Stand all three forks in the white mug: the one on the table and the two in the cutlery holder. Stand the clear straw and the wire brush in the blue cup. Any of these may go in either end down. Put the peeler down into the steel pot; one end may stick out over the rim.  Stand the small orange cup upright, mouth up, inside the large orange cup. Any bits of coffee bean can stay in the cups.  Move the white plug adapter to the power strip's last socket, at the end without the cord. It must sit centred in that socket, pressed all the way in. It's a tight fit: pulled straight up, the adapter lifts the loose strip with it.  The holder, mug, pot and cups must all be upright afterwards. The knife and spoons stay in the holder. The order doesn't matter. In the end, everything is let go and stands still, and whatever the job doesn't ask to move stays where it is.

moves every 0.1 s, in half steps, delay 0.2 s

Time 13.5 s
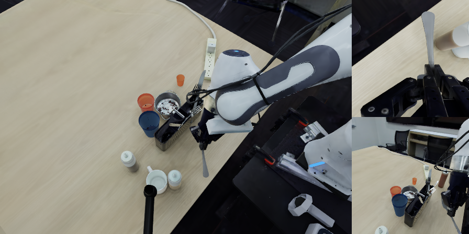C563 R526685316484589458406473479009e623551321

R448392507528434531491
R434408500528434531491
R423422496528434529491
R412440491528434529491
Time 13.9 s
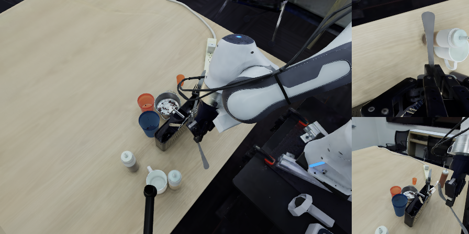C563 R519671318480592467423465447009e630549318

R400458489530434528491
R387476484530436528491
R379490481530436528491
R374502476528438529491
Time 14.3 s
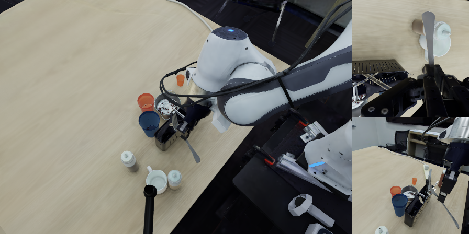C563 R508662317476593473449465421009e627549318

R371508472528438529491
R379522465526442529491
R388532458524446527491
R410550445521450526491
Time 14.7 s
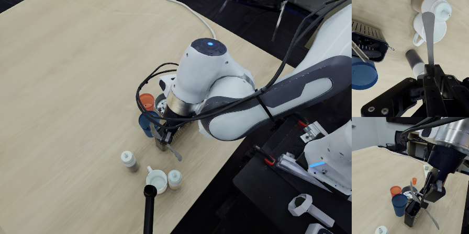C563 R492664313470593478480472406009e617553320

R429562434521454524491
R444558426519462520491
R452548421516468516491
R457524431512476513491
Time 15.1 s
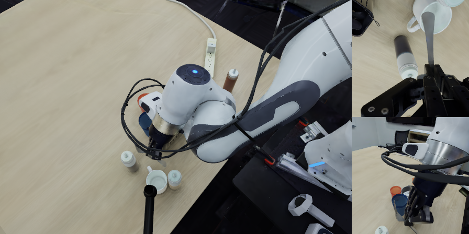C563 R481674304465591480506481402009e605558322

R458504443507484509491
R466488470505492507491
R473480491505496505491
R478478505505500505491
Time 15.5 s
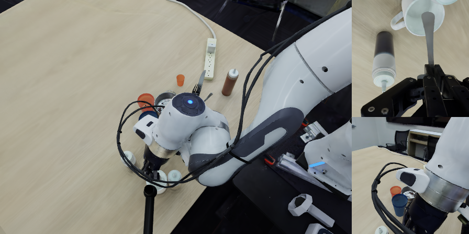C563 R477681292463591479519485403009e597563321

R481480510504500503491
R485480508504500503491
R485480506
R488484504
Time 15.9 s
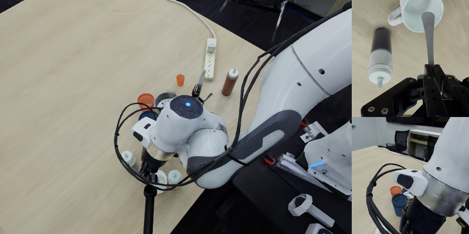C563 R476681292463590479519486403009e597564320

R494488501
R500494500
R504496501
R506498501
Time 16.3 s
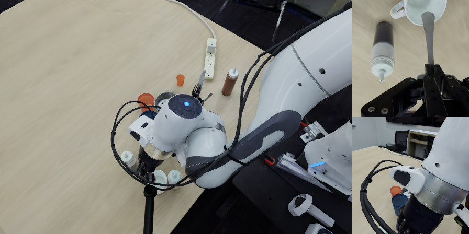C563 R474679292461590481519488403009e597564320

R506498501
R506498501
R506498501
R506498501
R506498501
R504498501
R504498501
hold
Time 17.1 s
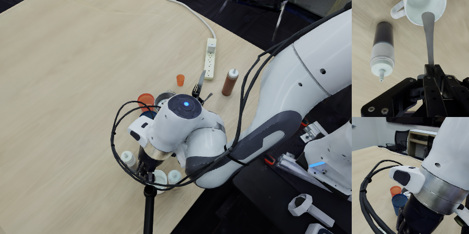C563 R474679292461590481519488403009e597564320

hold
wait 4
R504524501
R504546499
R504574501498502502491
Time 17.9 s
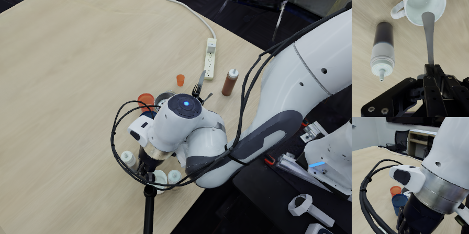C563 R474679292462590481519488403009e597564320

R500596500
R498604498497502504491
R496604499495500505491
R492584499497500504491
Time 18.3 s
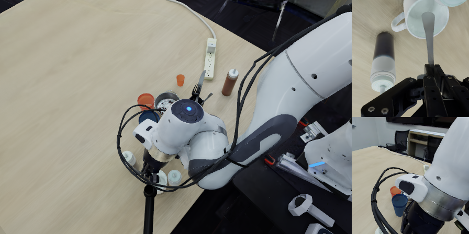C563 R477687293463591481518487402009e594565320

R490564497497498506491
R485538496497498506491
R483520494497498506491
R483510492497498506491
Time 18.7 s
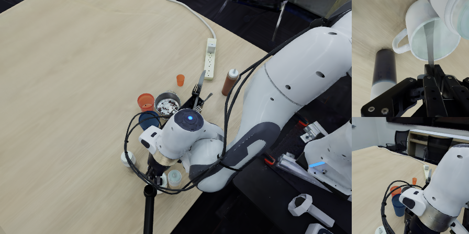C563 R479700294463591481517486402009e589570321

R481504492497498506491
R483506492497498506491
R483506492497498506491
R485508494499498506491
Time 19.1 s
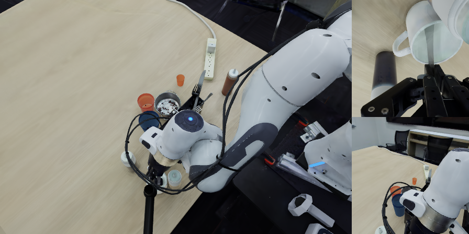C563 R479700294463591481517486402009e588571322

R487508496
R490504497
R492500497
R494498499
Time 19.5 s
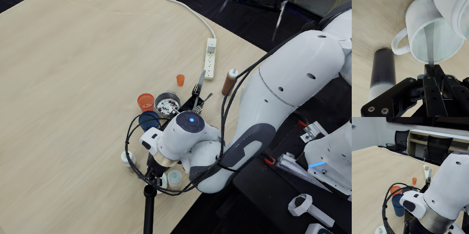C563 R478701293461590480518486403009e587572322

R496498499
hold
hold
hold
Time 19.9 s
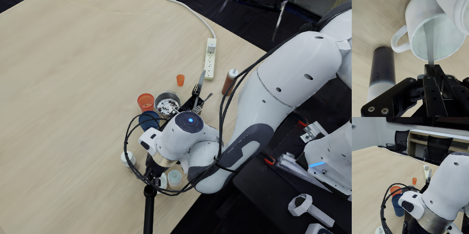C563 R477701293460590480518486403009e586573323

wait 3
R502500500500500498526
R502500500500500498526
R502500502500500498525
R502500502500500500516
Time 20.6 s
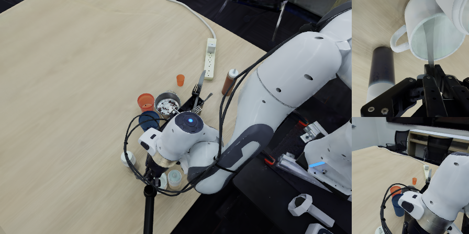C563 R477701293460589479518486403019e586573322

R502500502500500500507
hold
hold
hold
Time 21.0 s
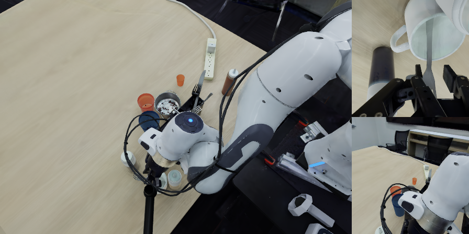C563 R477701293460589479518486403035e587573323

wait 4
R511480505
R521458509
R534432526505492493500
R549410540511486489500
R559402565519472477500
R563404585528462470500
R561412595534454465500
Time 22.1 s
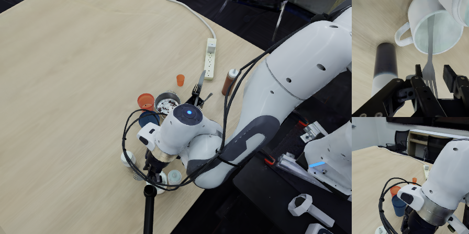C563 R478694296464591479522486403035e591569324

R551420602540450463500
R541430602540448463500
R533436599542446462500
R529438599540448463500
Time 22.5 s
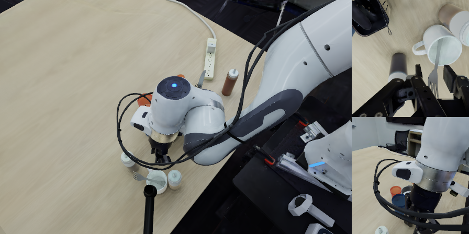C563 R487682308485598487543495410035e600562324

R525438600540450463500
R520442596534456469500
R516450591531462474500
R512480579526472481500
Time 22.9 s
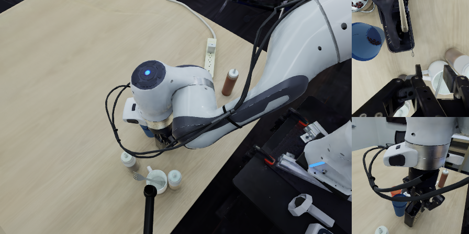C563 R494671323508600506567499426035e601561324

R509504569522478483500
R505530552517486490500
R501546540513492492500
R496536529510496497500
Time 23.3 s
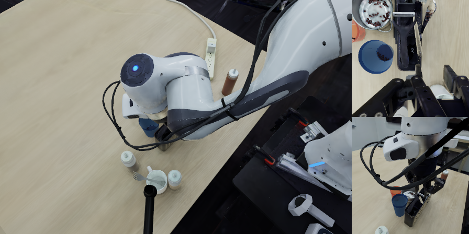C563 R498669332515598516577498436035e600562325

R493522521508498499500
R488508518508498503500
R486500516509498505500
R486498516509498505500
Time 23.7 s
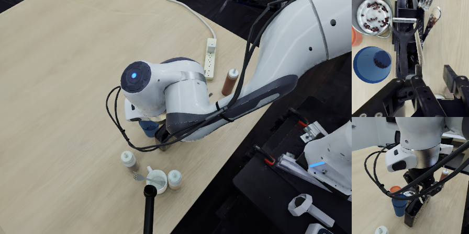C563 R499674333518597516577496437035e598563325

R486498516509500505500
R488498514506500503500
R491500509
R493500505
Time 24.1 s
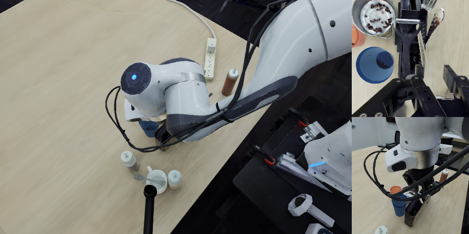C563 R498673334517597519578498438035e598563325

R496502501
hold
hold
hold
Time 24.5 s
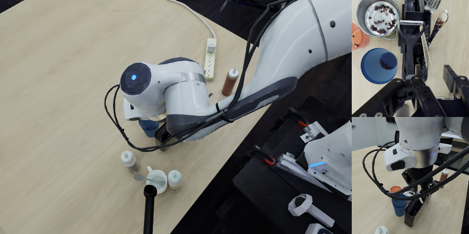C563 R498673335517597520578500438035e598563325

hold
hold
hold
hold
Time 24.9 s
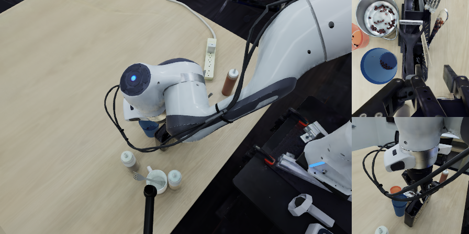C563 R497673335517597520578500437035e597564325

hold
R504514503
R509530507
R511548511
R516560512500498500500
R520560512
R519552510
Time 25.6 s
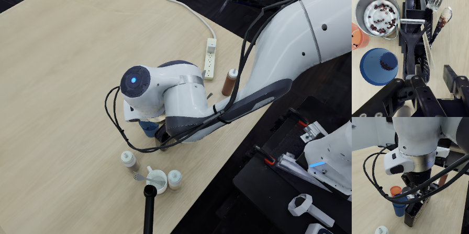C563 R497678336517597520578500437035e596565326

R519538508
R517528508500498502500
R517516506
R517508504
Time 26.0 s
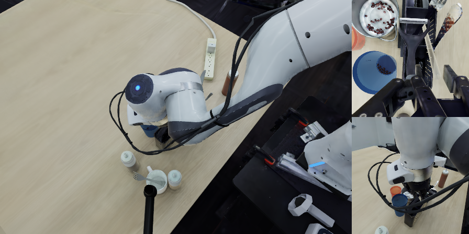C563 R498685337517596520578499438035e594566326

R516504502
R514500502
R514500502
R514498502
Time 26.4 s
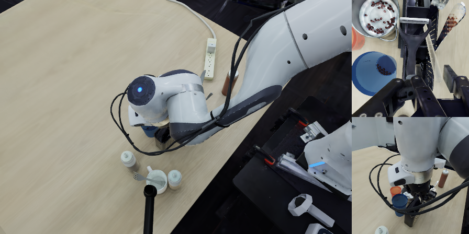C563 R498687337516597520579500438035e594567326

R512496502
R510492501
R506492499
R504494498
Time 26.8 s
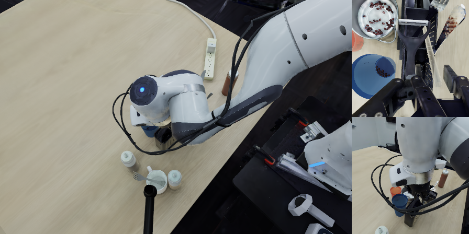C563 R499687338516597520579500438035e594566327

R501498496
hold
hold
hold
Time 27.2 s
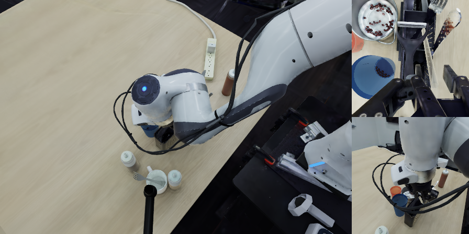C563 R500686338516597521579500438035e595565326

hold
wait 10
R496502501500500498465
R496500501500500498465
R496500501500500500468
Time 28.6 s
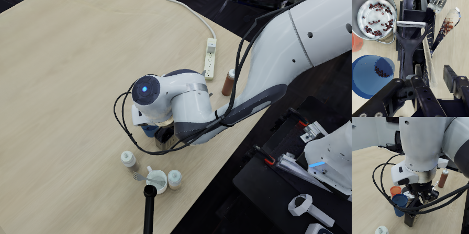C563 R500686338516597520579500438033e595565326

R496498501500500500478
R496498501500500500487
R496498501500500500490
R498498500500500500490
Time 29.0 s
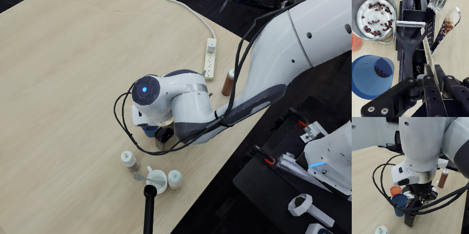C563 R500687338516597520579500438009e595565327

R498498500500500500490
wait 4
R495482491
R488464483
R480440472
R477422463
R476408457
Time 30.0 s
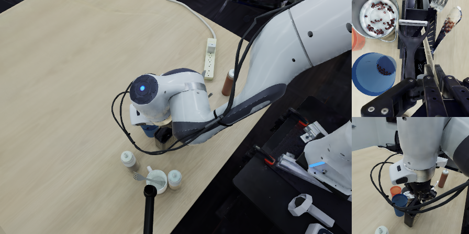C563 R498684337515597521579501439009e595565326

R478402450
R477394448
R477390446
R476392451494502499490
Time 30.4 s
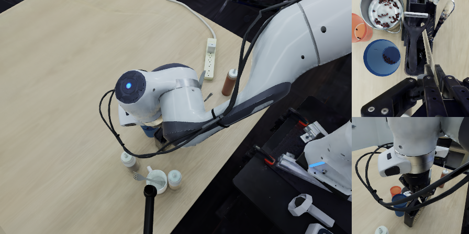C563 R493672332515596522580502439009e595565324

R476394453492502501490
R465408482486502504490
R455422510483502508490
R439432542475500511490
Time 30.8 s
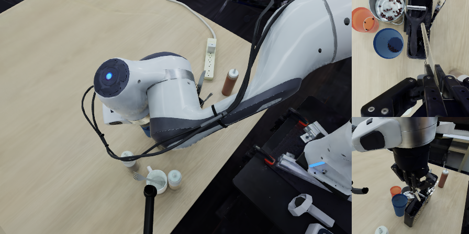C563 R488657326513597521579502439009e595565323

R426440566472498514490
R424452570472498514490
R427460564473498511490
R443490542479496509490
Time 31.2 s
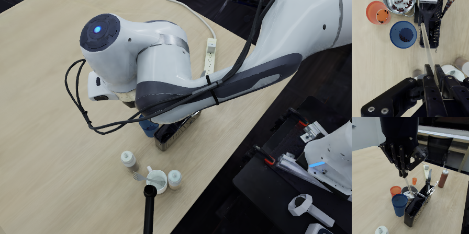C563 R479645332506599512578503438009e594566325

R454514522483496506490
R472538502488496502490
R481548492490496501490
R487536490492496503490
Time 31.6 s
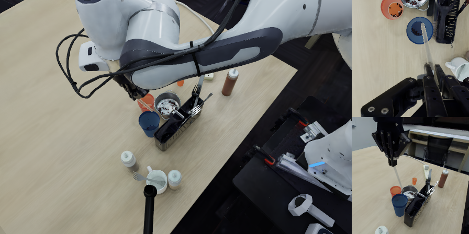C563 R471644341501600504578502437009e590571330

R491520489494496503490
R495504491496496502490
R497498490497496504490
R497496490497496504490
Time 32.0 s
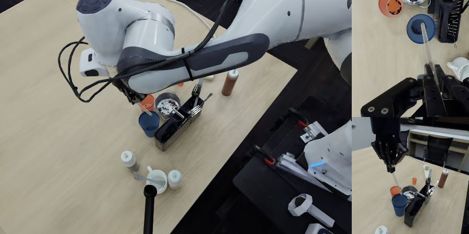C563 R470649341502600502578500437009e588573331

R497496490496496502490
R501496492
R503498496
R502496500
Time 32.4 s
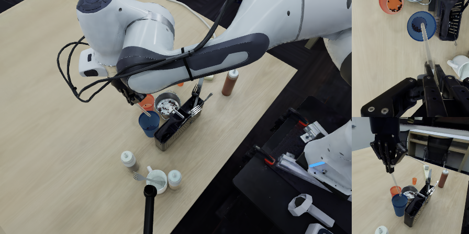C563 R469649340501600501578500438009e588573331

R504496501
R504496501
R504498501
R504500501
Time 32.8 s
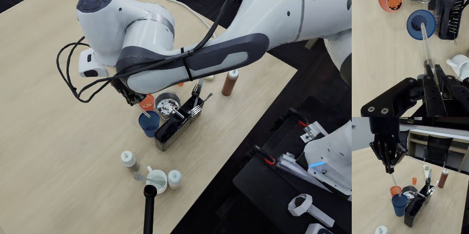C563 R469649340501600500579500438009e588573331

R504502499
R504502499
R504502499
R504502499
R504502499
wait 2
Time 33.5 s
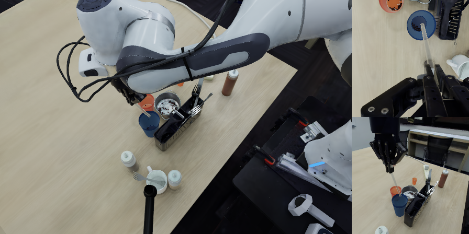C563 R469649340501600501579500438009e588573331

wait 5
R492518501
R486536502
R485562506498500502490
R483584508
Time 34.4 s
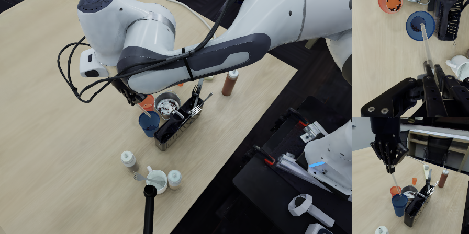C563 R469649340501600501579500438009e588573331

R485598508
R489602509
R491600509
R491596509
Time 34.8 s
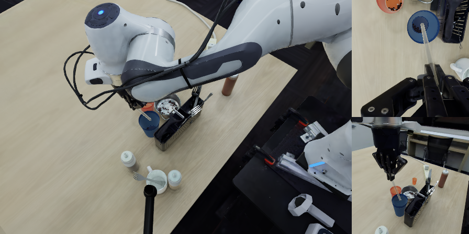C563 R469660341500600500579500438009e587574331

R493586509499498504490
R495578507
R497562506
R499550504
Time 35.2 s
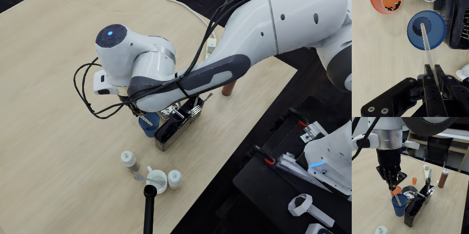C563 R469673342500600500578500438009e585577333

R496532502
R492518501
R490510499
R488506502
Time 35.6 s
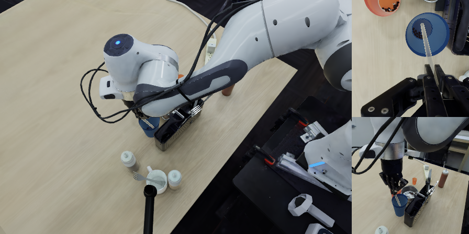C563 R470680343499600499578500438009e585577334

R488506502
R488506502
R490506501
R490506501
R492506499
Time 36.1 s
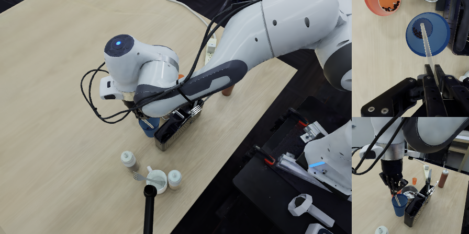C563 R470680343499600499579500438009e585577334

R492504499
R492500499
R492498499
R496498501
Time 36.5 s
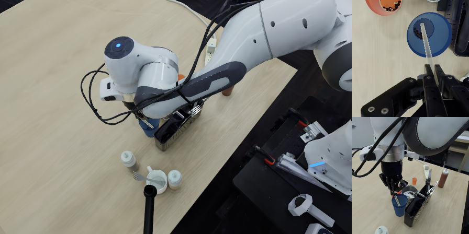C563 R470681343499600500579501439009e584578334

hold
hold
hold
hold
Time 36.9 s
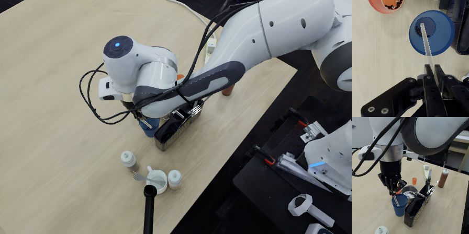C563 R469681343498600499579501439009e584578334

R502498500500502498523
R502498500500502498523
R502498500500502498523
R504500499500502498514
R504500498500502498505
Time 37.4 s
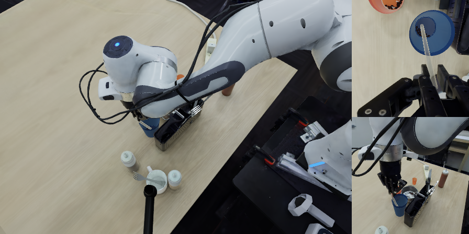C563 R469681343498600499579501439028e584579334

hold
hold
hold
hold
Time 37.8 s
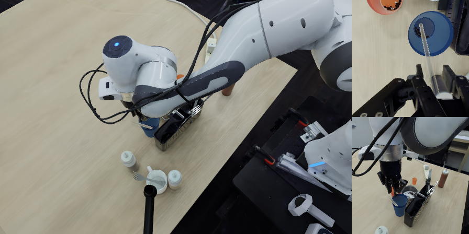C563 R469681343499600499579500438033e584579334

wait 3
R500480500
R500462500
R504442499502500502500
R510430499504500501500
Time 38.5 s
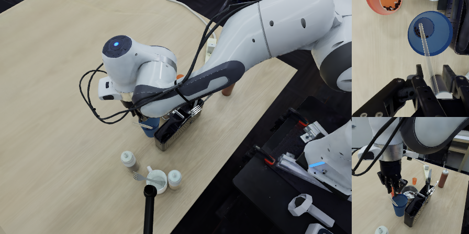C563 R469680343499600499579500438033e584578334

R531446492510502503500
R553466487517502504500
R582498479527506507500
R606520476538506511500
